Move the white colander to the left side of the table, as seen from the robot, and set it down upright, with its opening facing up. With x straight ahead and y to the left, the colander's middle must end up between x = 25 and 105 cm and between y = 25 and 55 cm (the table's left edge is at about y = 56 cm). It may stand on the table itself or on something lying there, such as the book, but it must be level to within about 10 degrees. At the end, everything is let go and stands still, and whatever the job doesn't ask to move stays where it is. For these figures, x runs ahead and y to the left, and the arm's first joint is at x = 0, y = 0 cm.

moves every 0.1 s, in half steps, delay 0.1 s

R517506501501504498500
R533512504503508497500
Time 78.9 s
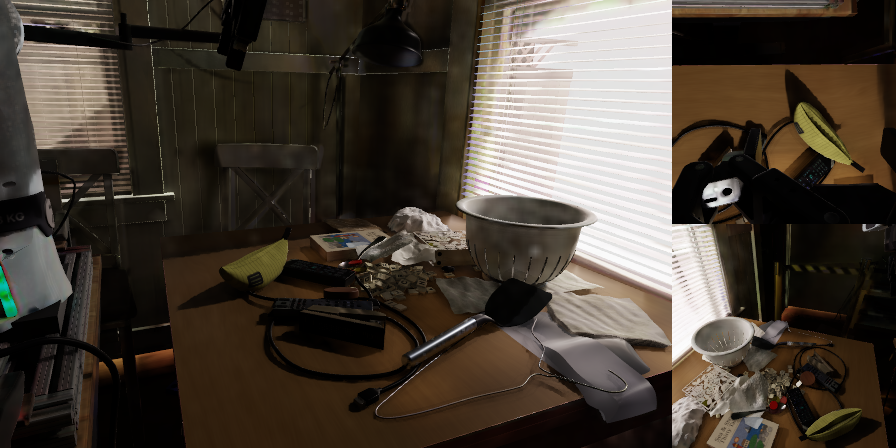C516 R461494427466593514468474591088e376407373

R567524507507516495500
R594534509508524494500
R623544512511532493500
R645550515512538495500
R658550518512540495500
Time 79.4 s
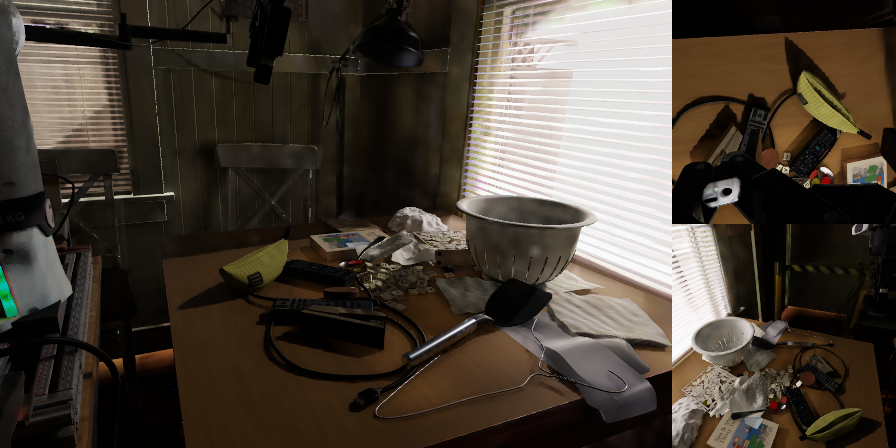C516 R473500428474594521476472593088e382405375

R665552519512540495500
R668552518512540495500
R668552518512540495500
R669552517512540495500
R672552517514540493500
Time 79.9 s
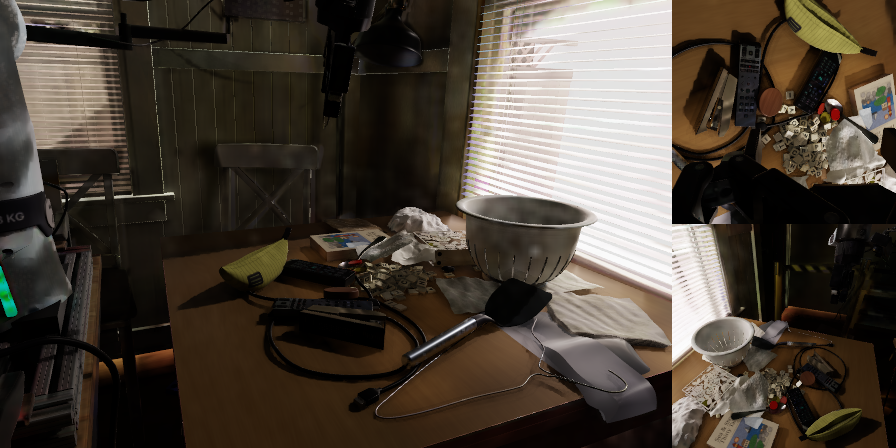C516 R501510431486593535497464593088e401403383

R672554517512540492500
R673556515512538492500
R672558517512538492500
R673558515513536490500
R673562518512536489500
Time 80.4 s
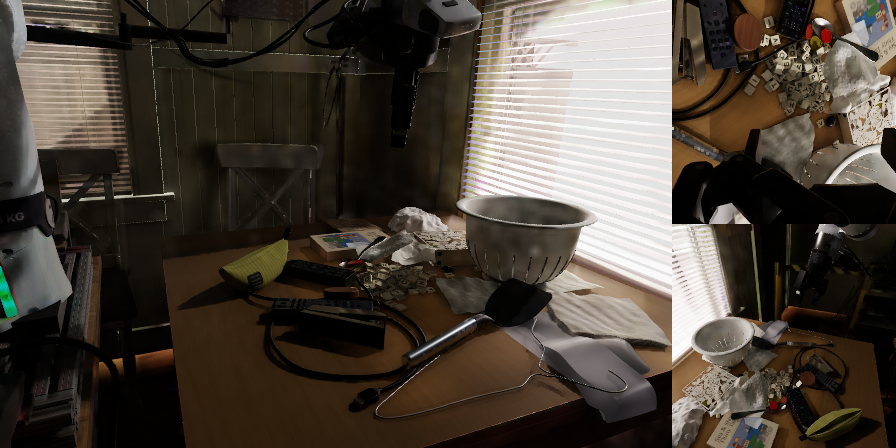C516 R528519434502590544519456588088e422407391

R673564518513536488500
R672568522513536488500
R671572526513534488500
R659572529512532489500
R646572531512530489500
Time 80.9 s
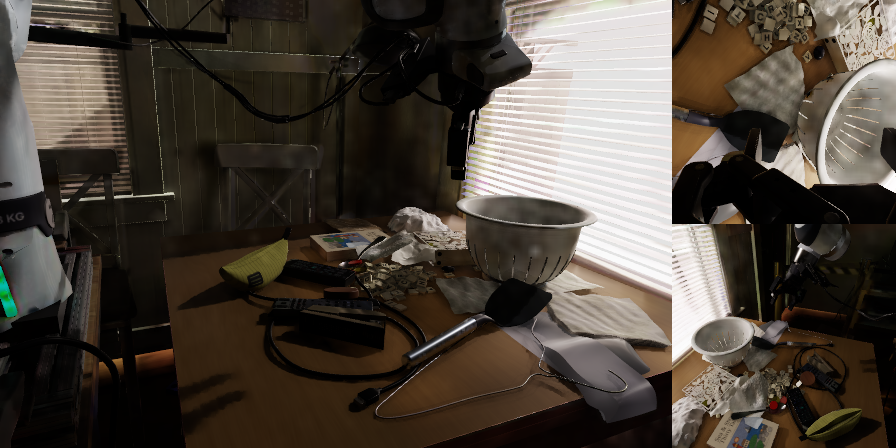C516 R556531437519585549536448577088e441416399

R622566532509526489500
R604558532509522489500
R579544527508516491500
R562532523506512492500
R544516513505508494500
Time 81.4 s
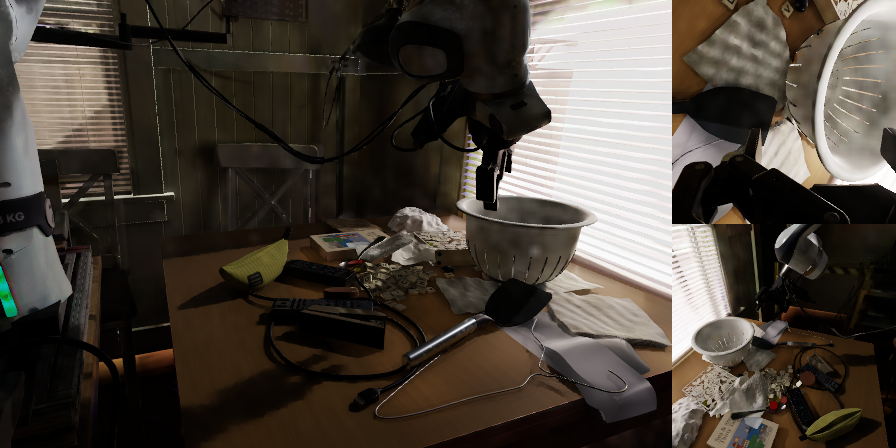C516 R572543442529582549545443569088e454428404

R533504507505504494500
R526498503504502495500
R523494501502502494500
R521496502
R519496503
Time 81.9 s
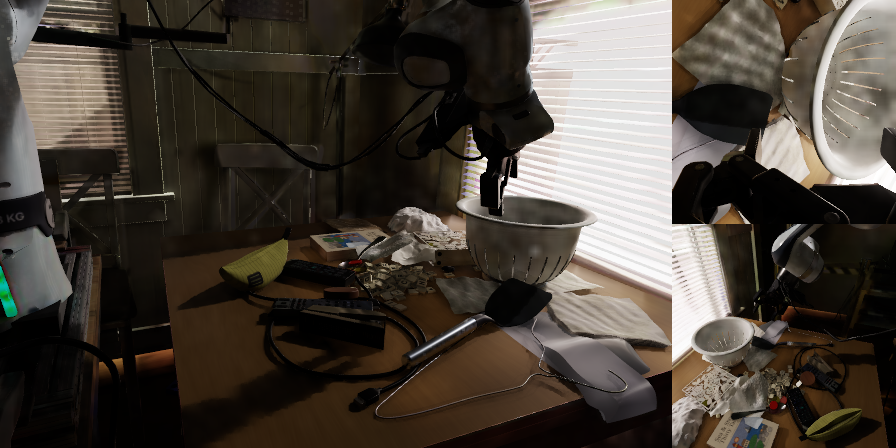C516 R574545443531581549546442567088e456430405

R516498503
R512502502
R507502501
hold
hold
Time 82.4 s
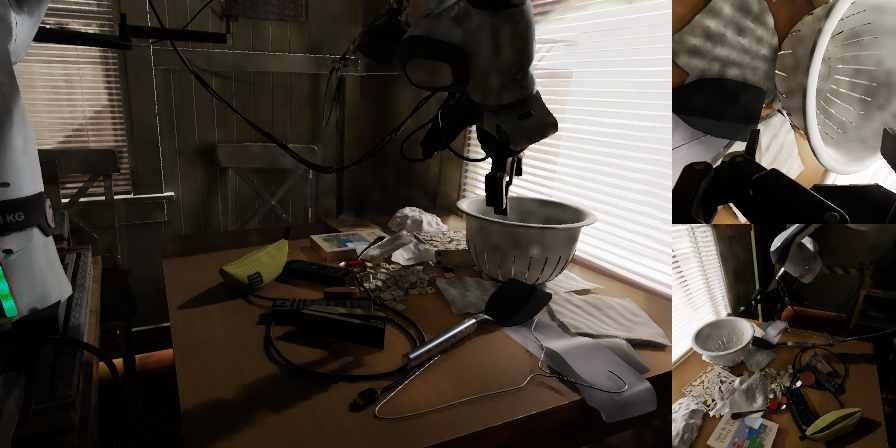C516 R576544443533580549545440567088e457431405

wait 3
R501510508
R504522517
R513546534
R520568548
R529584556
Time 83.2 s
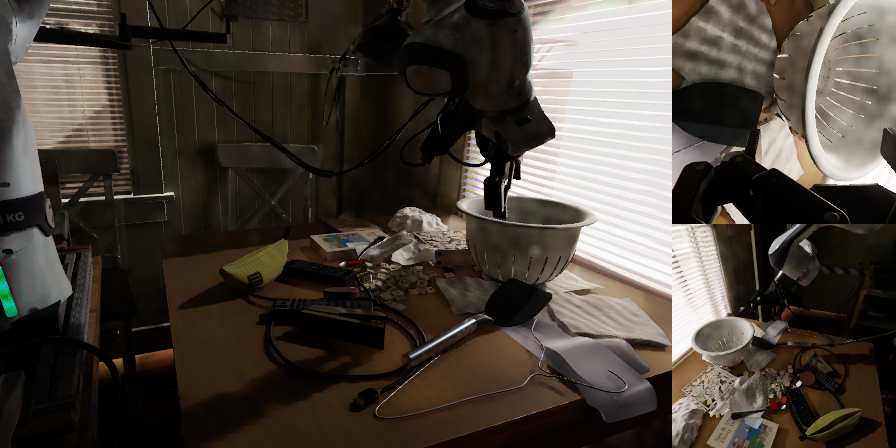C516 R577547446533580550545440566088e459434406

R536594559
R538582551
R536568544
R531544531
R526528525
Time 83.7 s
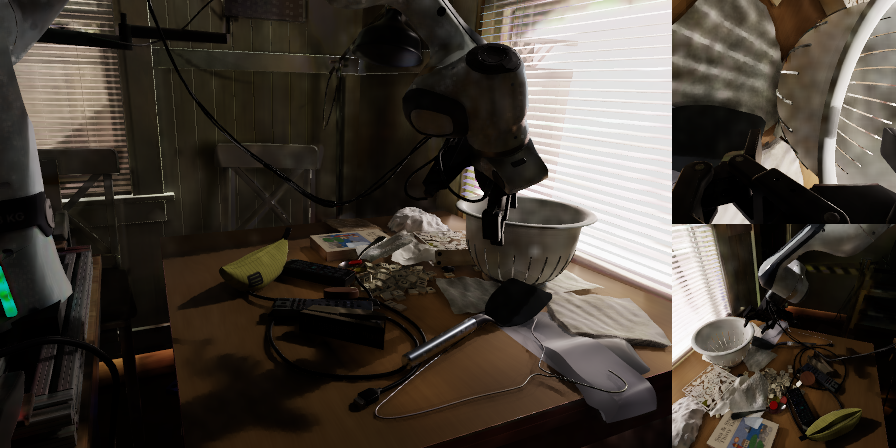C516 R581562455532580550545441567088e465445410

R518512515500502500460
R514504512500502500460
R508500509500502500460
R505500507499502502460
R502500507499502502460
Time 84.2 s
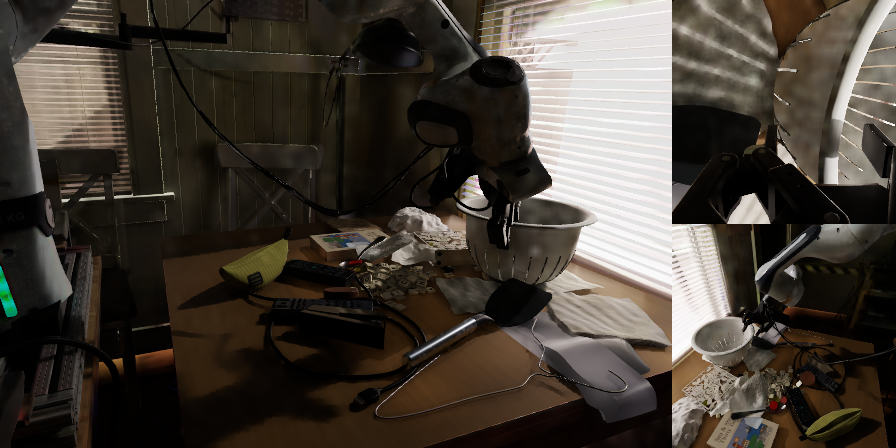C516 R583565457533580550544440567061e467449411

R500500506499502502460
R499500504499502502460
R500502503499502502465
R501502498499502502475
R501502498499500502485
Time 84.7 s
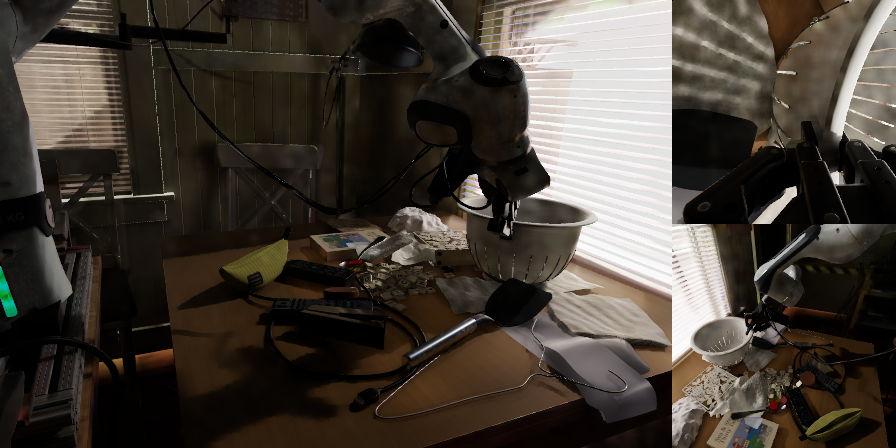C516 R583565458533580550545440566015e467449412

R501498498500500500486
R501496498500500500486
R501496498500500500486
R501496498
hold
hold
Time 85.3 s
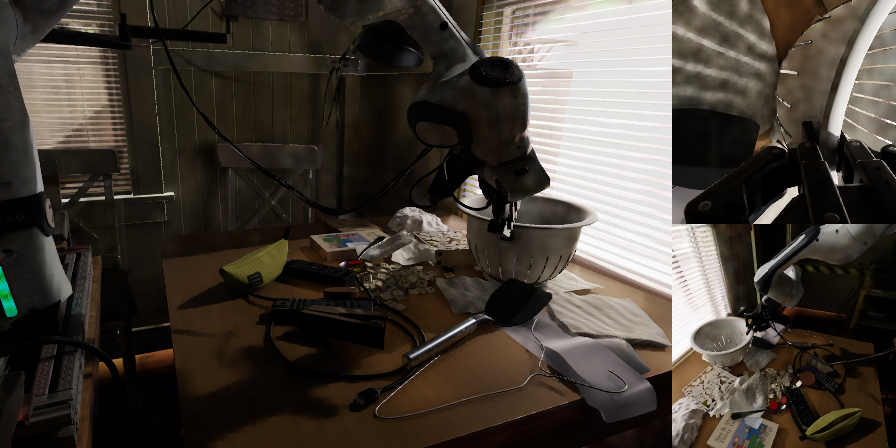C516 R583565457533580549545441566014e467450412

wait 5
R497488500
R497478500
R497452500
R496428499
R493392499
R486366498
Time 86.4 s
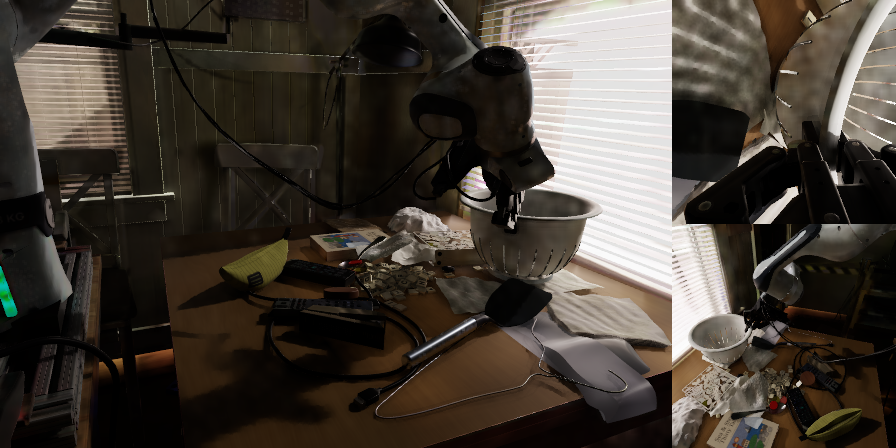C516 R585560458534580549545440567014e466447412

R460356501
R435358503
R414396503
R401434503
R408470498498498506490
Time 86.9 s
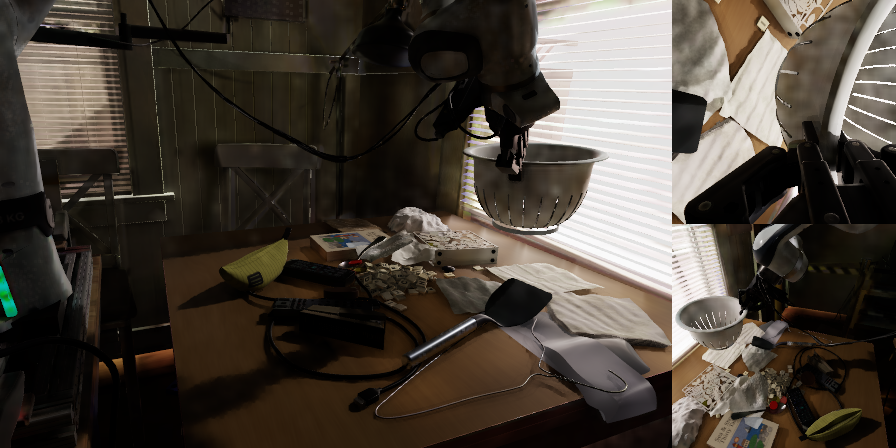C516 R584536461535579550544439566014e458435411

R421492491
R443498486
R460498485
R473496485
R478494486
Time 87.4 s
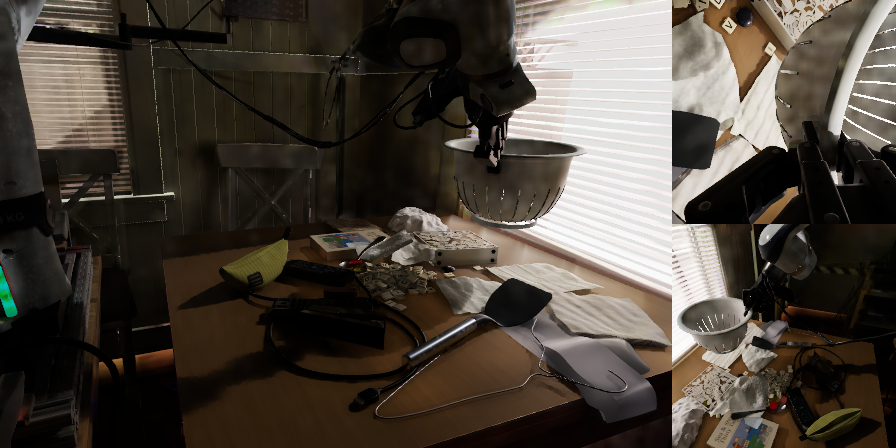C516 R575534462533580550545440566014e453429411

R479492488
R481492492
R485494496
R491496498
hold
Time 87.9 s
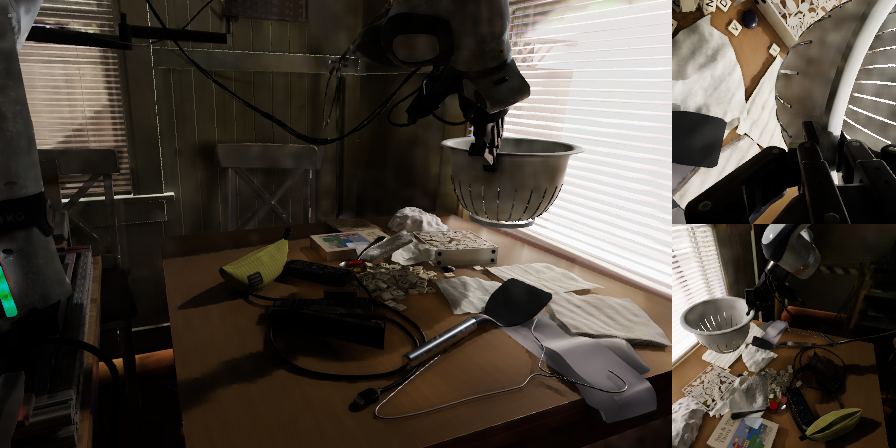C516 R573533460533581549546441566014e451427410

hold
R503504500
R504504501
R504502501
R504502501
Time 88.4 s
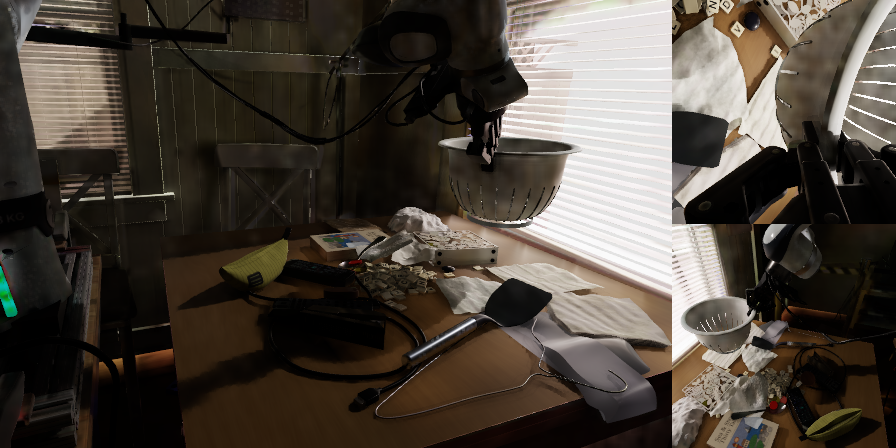C516 R572533460533581549545441567014e450426410

R504502501
R504502501
R504502501
R504502501
R488502505503498500490
R472502508502494501490
R438502518502490501490
R406498525502486501490
R369492534504482501490
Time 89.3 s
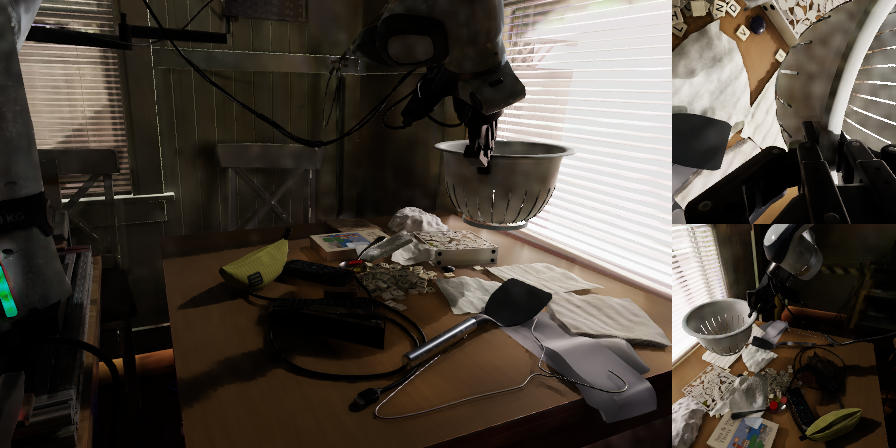C516 R569535461531581549543442569014e449425410

R346484537503478500490
R331480536503478500490
R325480533502476501490
R324480529502476501490
R325482528502476501490
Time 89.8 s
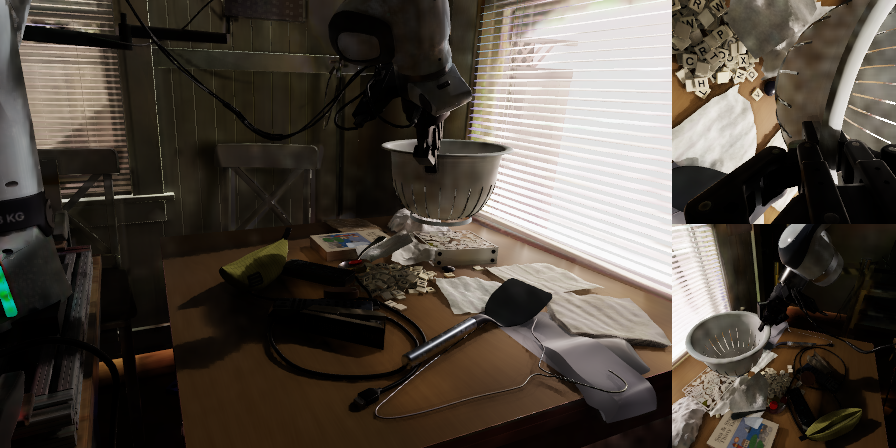C516 R548536468524581553534442574014e441418408

R326482526503478500490
R329482526503478500490
R329482526501476498490
R332482526501476498490
R333482527501476498490
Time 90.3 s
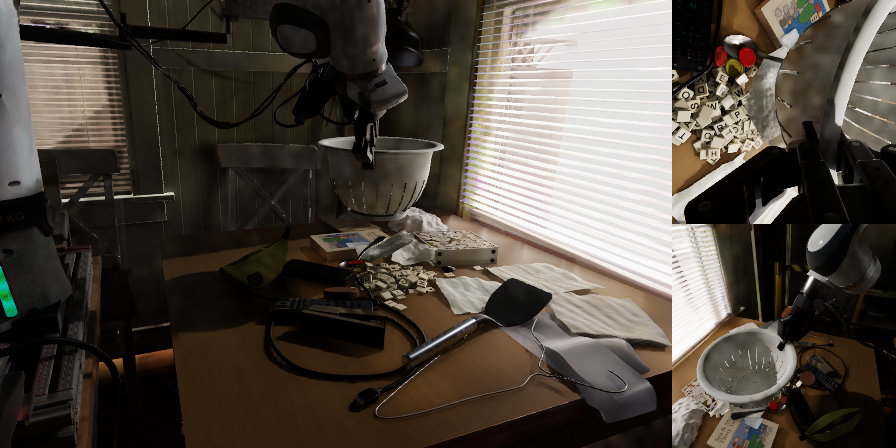C516 R518535474514581556522442578014e427410404

R335482526501478498490
R336482527501478498490
R338482525501478498490
R339482527503478500490
R340482525503478500490
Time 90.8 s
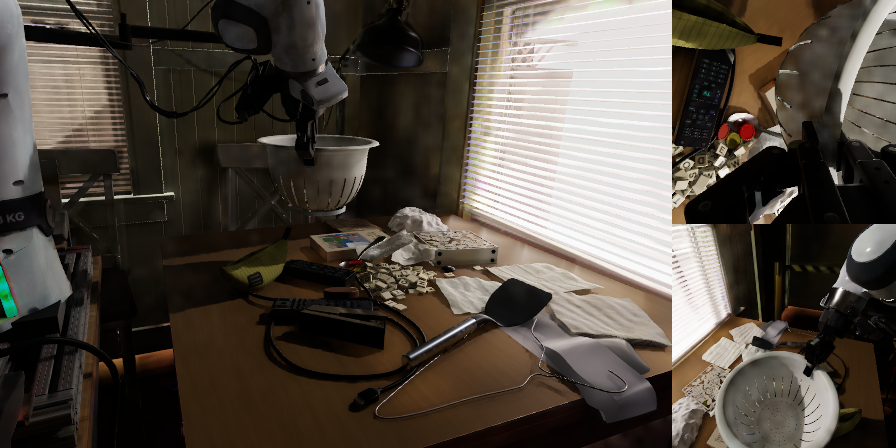C516 R486535482504582557508443581014e413405400

R343482525501478498490
R343482525501476498490
R346490525503478497490
R347500523503478497490
R365536520503478497490
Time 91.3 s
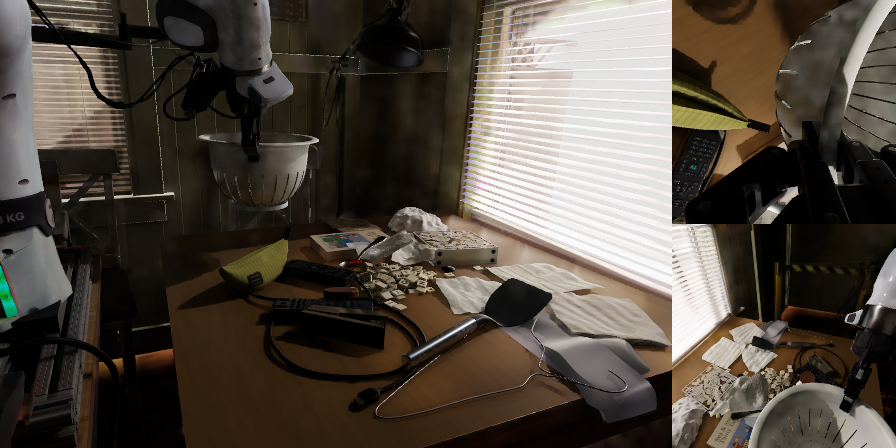C516 R457535489494582557495443582014e402403396

R385568516501478498490
R427594509500480500490
R461612506499480502490
R489612507499488502490
R504604517500494500490
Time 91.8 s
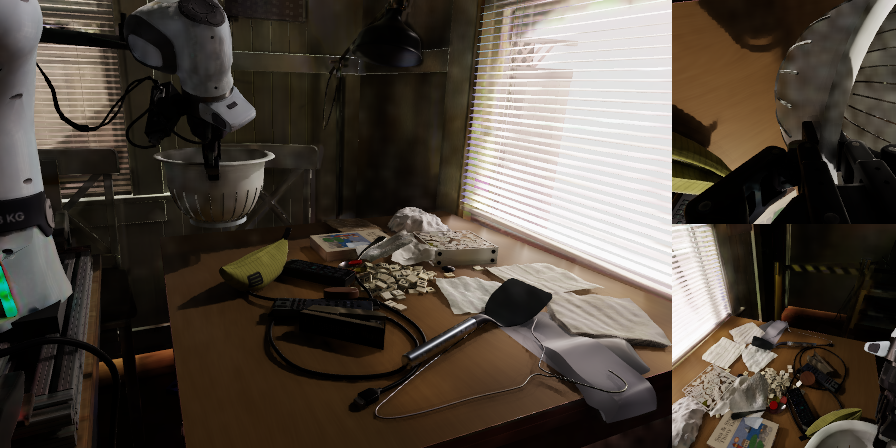C516 R438545489487581556484442580014e403404400

R513586522
R518570523
R519552521
R517538520
R516526519
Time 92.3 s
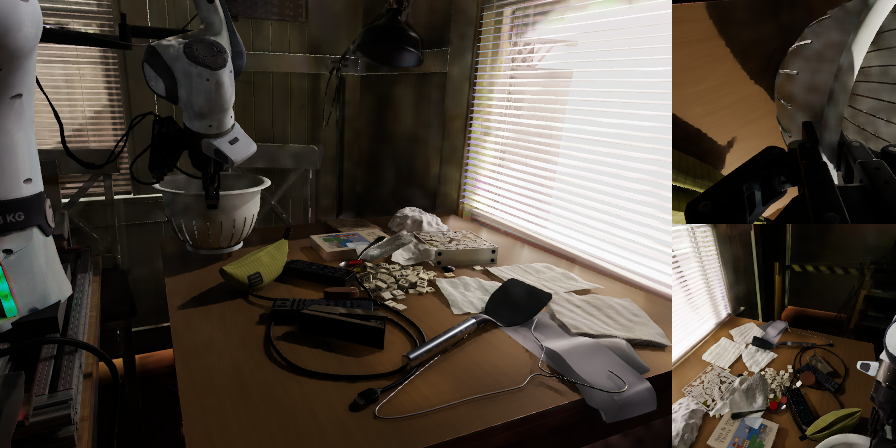C516 R437561489484582555481443580014e415409413

R514518517
R514510514
R512506513
R512502513
R512502513
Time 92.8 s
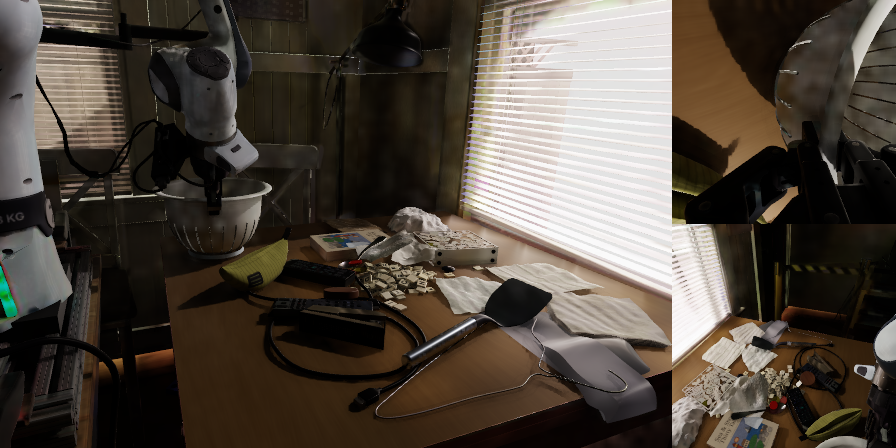C516 R437564490484582555480443580014e417411416

R511502512
R509502511
R508502506
R503502503
hold
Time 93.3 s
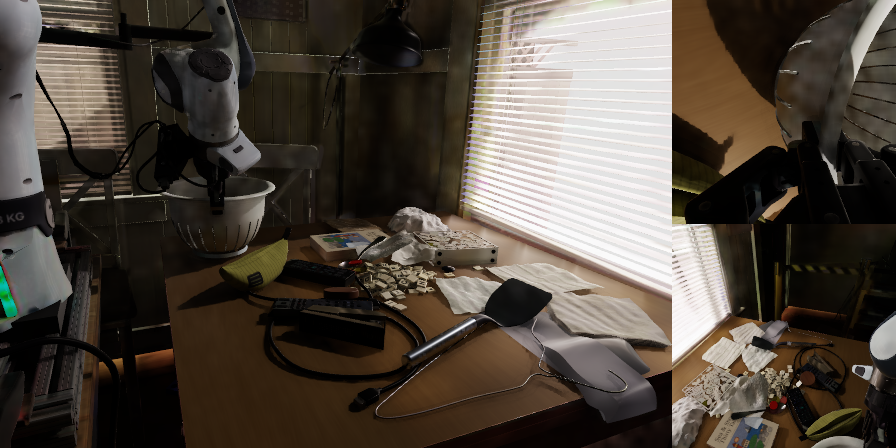C516 R439564491485581556482442579014e418411417

hold
hold
hold
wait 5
R497498500500500500540
R498498499500500500540
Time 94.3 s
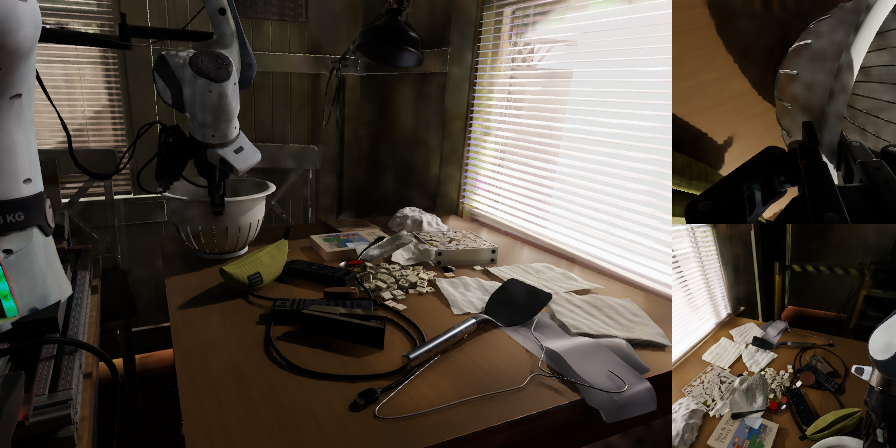C516 R439564491485581556482442579014e419412417

R498496499500500500540
R500498497500500500540
R501496496499500502540
R501494493499500502540
R502486486499500502536
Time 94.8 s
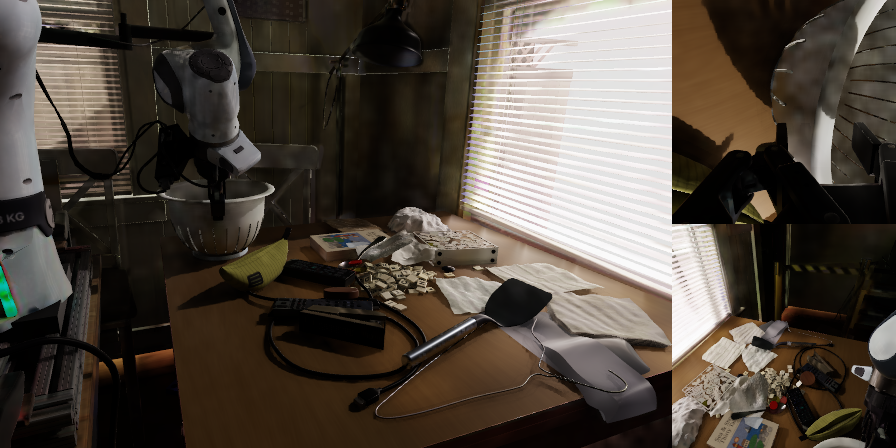C516 R439564492485581556482442579057e418411417

R502476479499500502526
R506448458499500502517
R507422438497500503507
R504396433
R499376436
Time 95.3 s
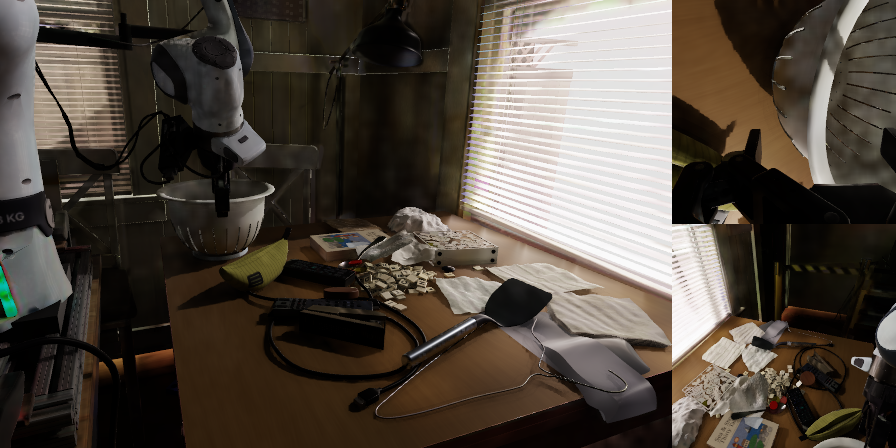C516 R442558489486582555481443580088e414409411

R488388448
R481406458
R478438464
R479462469499500507500
R482482475499500507500
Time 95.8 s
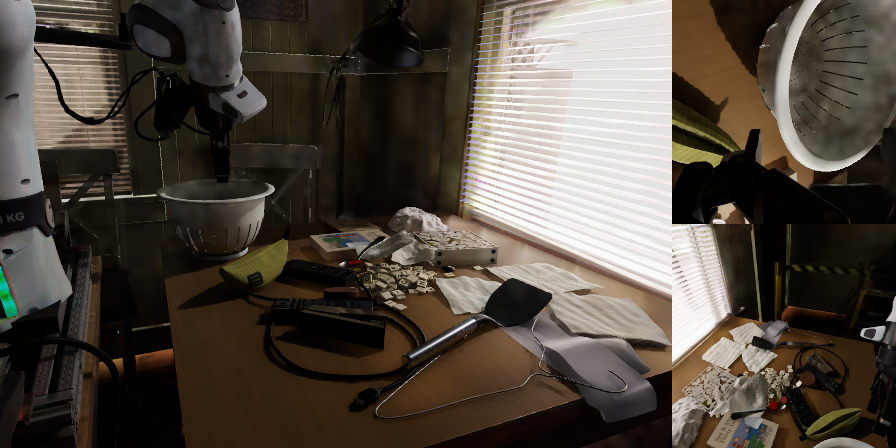C516 R444541484488582557480442579088e399403394

R484496479498500509500
R484502481498500509500
R486504483498500509500
R486504486498498509500
R488504487498498509500
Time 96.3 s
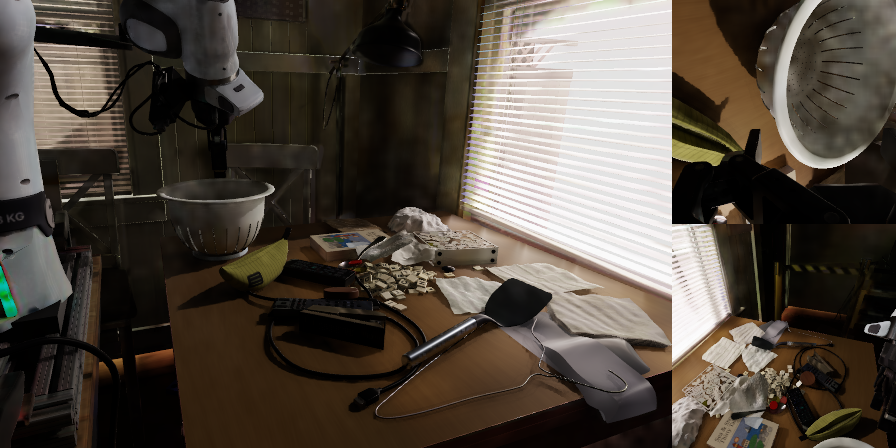C516 R443538483488581557480442579088e395403391

R491502489498500506500
R494500492
R495500496
hold
hold
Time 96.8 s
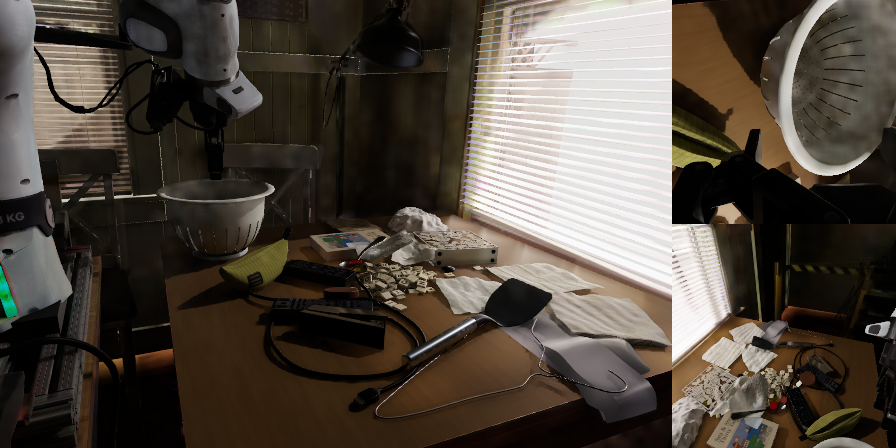C516 R442538481485581556482442579088e395403390

hold
hold
hold
hold
hold
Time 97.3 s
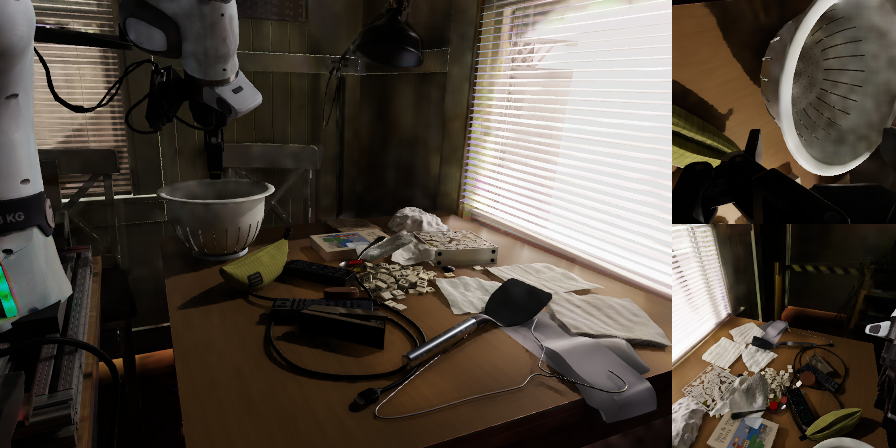C516 R442538481485581556482442579088e395403390

hold
hold
hold
hold
hold
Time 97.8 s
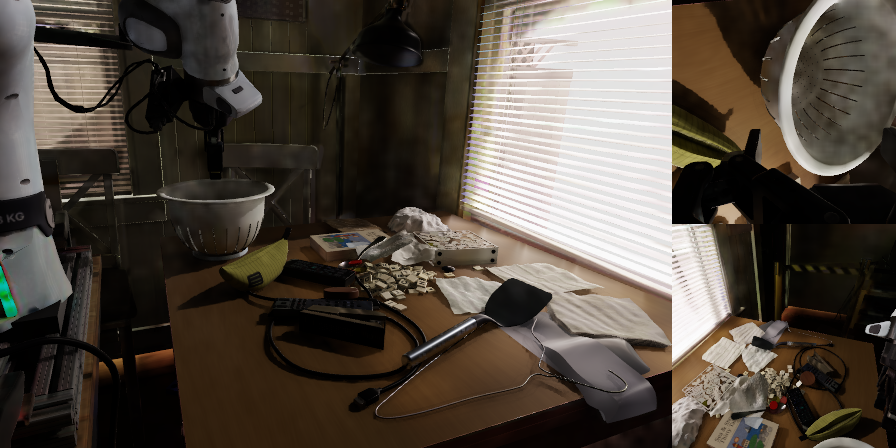C516 R442538481485581556482442579088e395403390

hold
hold
hold
hold
hold
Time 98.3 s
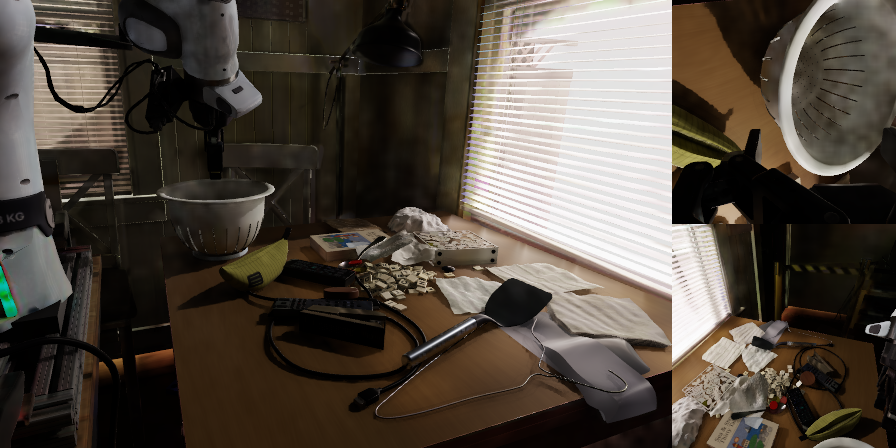C516 R442538481485581556482442579088e395403390

done
